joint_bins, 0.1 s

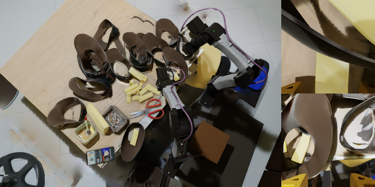R joints -16 75 79 -77 -1 -3, 252 -299 219, 29 -6 -95, -21 -98 -1, 37. L joints -48 116 77 -30 15 34, 268 -129 24, 4 -42 -90, -100 -9 -1, 49. Camera 199 292 1251, 13 -22 -97, -86 -51 0

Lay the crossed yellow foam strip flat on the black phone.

128 128 128 128 128 128 100 128 128 128 128 128 128 135
